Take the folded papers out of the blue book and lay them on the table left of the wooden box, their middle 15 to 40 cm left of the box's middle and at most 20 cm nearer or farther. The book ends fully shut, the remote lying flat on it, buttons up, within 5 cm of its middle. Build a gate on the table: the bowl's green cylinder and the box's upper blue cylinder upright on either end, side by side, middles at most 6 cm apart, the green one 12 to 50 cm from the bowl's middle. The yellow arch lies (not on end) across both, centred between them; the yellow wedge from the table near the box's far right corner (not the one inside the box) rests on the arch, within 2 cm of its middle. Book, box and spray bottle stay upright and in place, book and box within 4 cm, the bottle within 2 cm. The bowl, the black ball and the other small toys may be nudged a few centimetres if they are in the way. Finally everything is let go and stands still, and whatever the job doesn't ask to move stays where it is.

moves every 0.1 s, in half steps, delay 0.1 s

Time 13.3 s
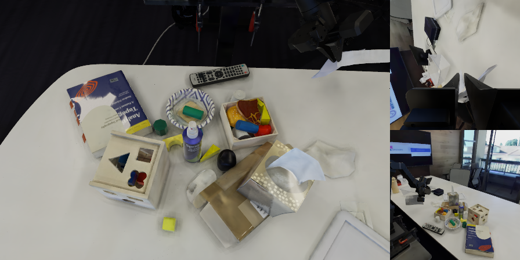C563 R596622365559567454456574551007

hold
hold
hold
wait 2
R503504495
R511516480
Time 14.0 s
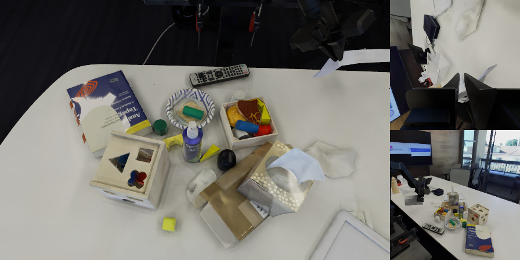C563 R596623366558567455455573551007

R521534462502498500494
R530554447503498503494
R538572439
R543586438501498504494
R543600444503496505494
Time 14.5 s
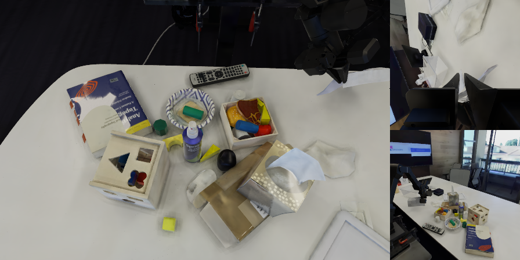C563 R603635355558569456453572552007

R540604450
R534606460503498503494
R527594471
R521574480502498502494
R512548490
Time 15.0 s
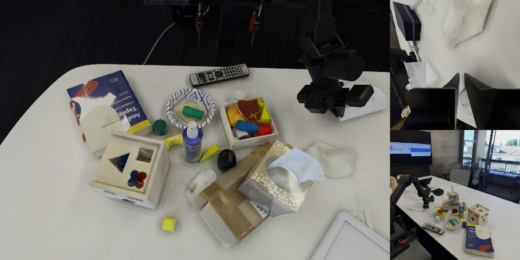C563 R611660345557572459450569552007

R505518495
R500504500
hold
hold
hold
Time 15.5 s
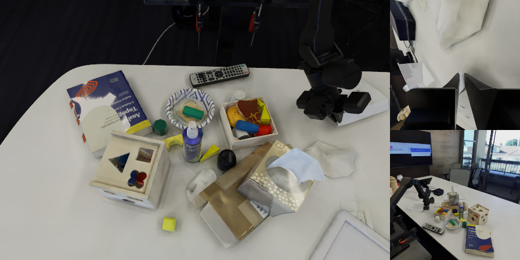C563 R612664344556572460450569552007

R501506496
R502506490
R501508488
R500508490
R500508492
R500506492
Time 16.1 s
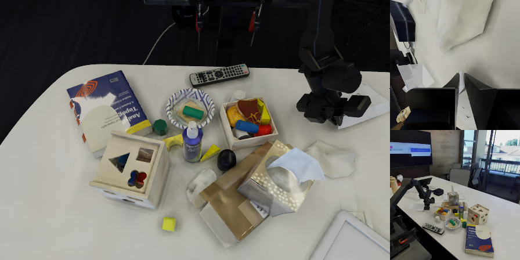C563 R612666342556572460450569552007

R499504494
R499506494
R501506494
R501506494
R500506492
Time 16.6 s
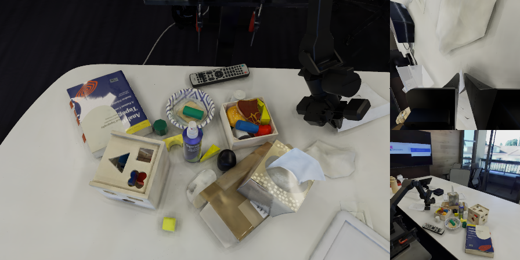C563 R612667341556572460450569552007

R502506492
R502506492
R499506494
R501504494
R500504498
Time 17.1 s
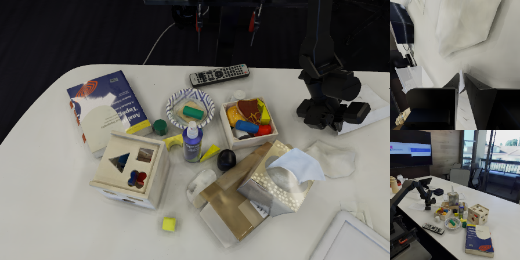C563 R612668339556572460450569552007

hold
hold
hold
R500502500500500500530
R502502500500500500530
